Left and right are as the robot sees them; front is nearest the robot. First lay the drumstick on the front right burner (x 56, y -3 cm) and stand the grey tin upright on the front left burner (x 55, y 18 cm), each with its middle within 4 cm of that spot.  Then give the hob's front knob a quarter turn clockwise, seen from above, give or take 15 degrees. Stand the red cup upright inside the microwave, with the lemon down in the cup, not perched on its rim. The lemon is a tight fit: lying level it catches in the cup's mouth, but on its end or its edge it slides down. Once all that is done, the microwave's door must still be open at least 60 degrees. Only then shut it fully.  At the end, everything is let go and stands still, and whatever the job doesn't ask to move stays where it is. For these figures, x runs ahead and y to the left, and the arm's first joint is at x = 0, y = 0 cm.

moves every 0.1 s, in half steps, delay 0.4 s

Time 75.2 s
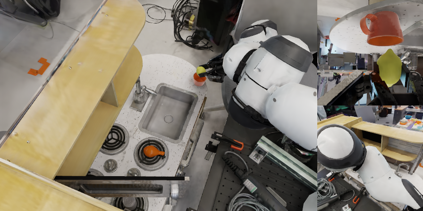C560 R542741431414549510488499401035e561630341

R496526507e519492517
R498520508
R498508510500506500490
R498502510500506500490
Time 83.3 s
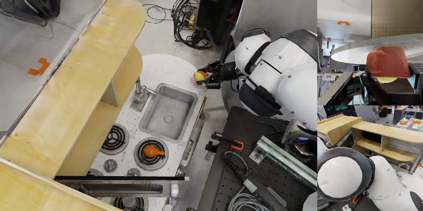C560 R542754433413549512486499401057e571633349

hold
R502476499
R500448498
R488408483
R468366470
R441344443
R449370447
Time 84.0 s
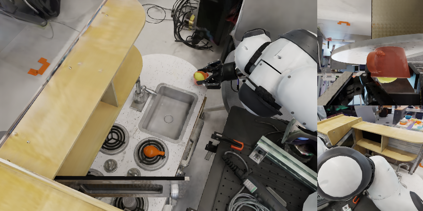C560 R542754433414549512486499401057e570632348

R442376425497500505490
R440382414495500505490
R434376404
R426368396e467358404
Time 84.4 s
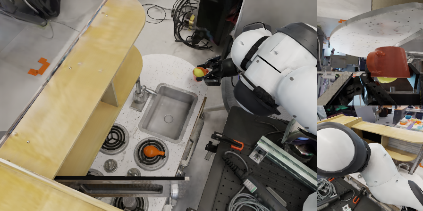C560 R538742431415550513485501401057e564623344

R444392421e479386423
R445392419
R441396416
R432390406
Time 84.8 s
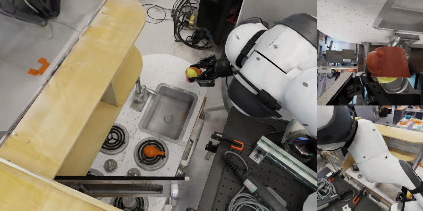C560 R529729420414549512486500401057e557609335

R431394408
R434400413499504504490
R442408423499504506490e523404421
R459424447501506506490e524428442
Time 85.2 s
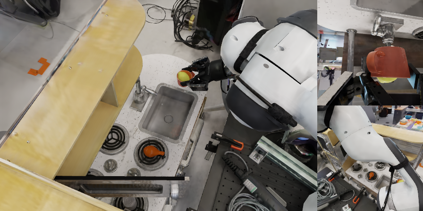C560 R520718407414550511487500401057e553596322

R460430452500506508490
R458436449498506508490
R450434441498506508490
R458436453501506506490
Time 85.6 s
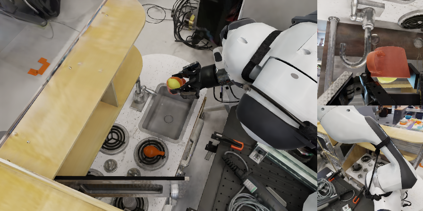C560 R510709393415551510488500401057e552584310

R453436448501504506490
R452436443501504506490e535444449
R447434438500504508490e537444447
R456442451500504508490
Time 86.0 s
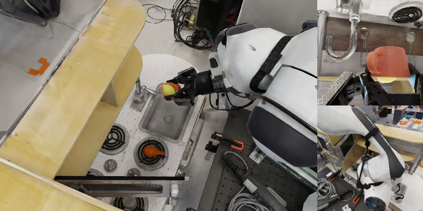C560 R505705383415551510488500401057e554578302

R453444446500504508490
R451442445500504508490
R446438440500504508490
R454440452503504507490
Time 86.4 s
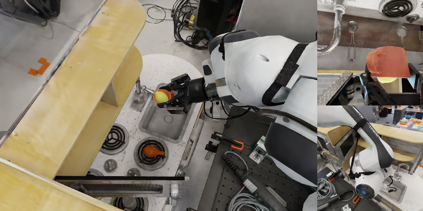C560 R499701374415552511488500401057e556573294

R451440447503504507490e543456465
R450440443502502509490e543458465
R445438436502502509490
R453444448503502507490
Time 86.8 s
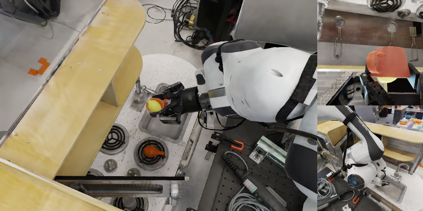C560 R493698364415552511487499401057e558569287

R446444450503502507490
R439442453502502509490
R429440451502502509490
R437444463502502509490e525480479
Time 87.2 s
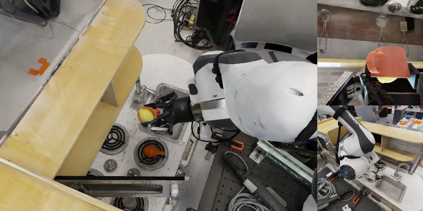C560 R487695354415552511487499401057e561566281

R422450472503502507490e509494478
R410456481503502507490
R412460492501502506490
R398470505501502506490
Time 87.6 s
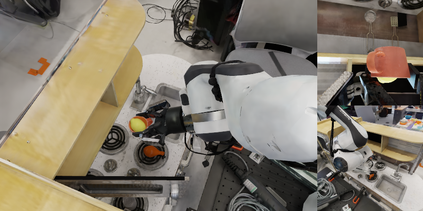C560 R481692344415552511486499401057e564564276

R390482515
R398488521
R391496526
R390498532
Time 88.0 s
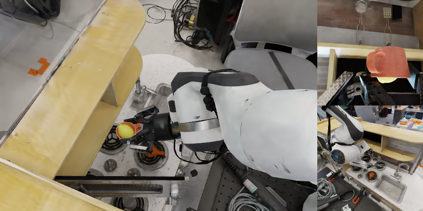C560 R472689339414550511487500401057e564564272

R396498533
R402498533
R413498529
R422496527
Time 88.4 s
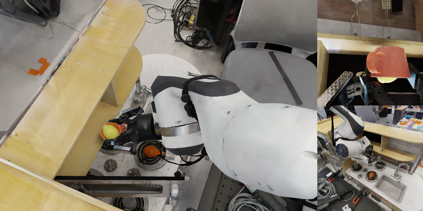C560 R461688338414550511487500401057e560569270

R429494524e468540505
R437492522e474534506
R448490521
R457492519
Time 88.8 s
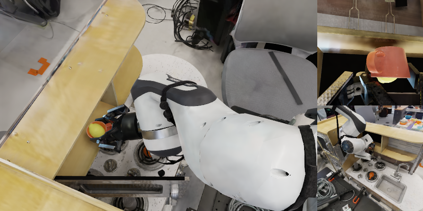C560 R451690340414550512487500401057e554575270

R462494520
R465498518
R465500517
R466500515
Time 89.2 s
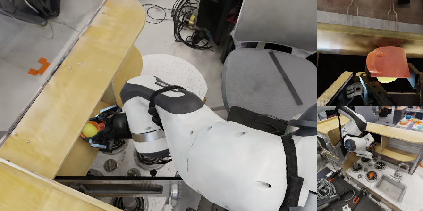C560 R446691341414550512487500401057e551579269

R468500513
R473500512
R474500513
R475500511
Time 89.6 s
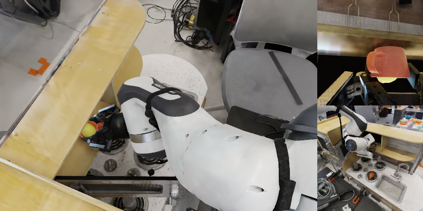C560 R444692342414550512487501401057e550581269

R475500511
R479500510
R486500507
R493500504
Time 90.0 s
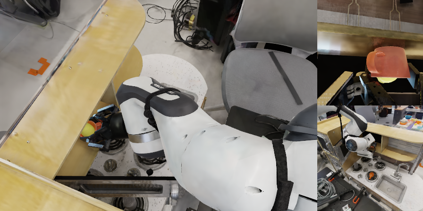C560 R444692342414550512486501401057e550581269

hold
hold
R502500499
R505500497
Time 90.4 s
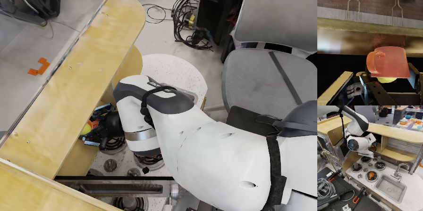C560 R441692344413548512486500401057e549583271

R503500497
R505500497
R504500499
R505500497
R505500497
R504500499
R504500499500500500531
R504500499500500500531
R504500499500500500531
R499496498500500500523
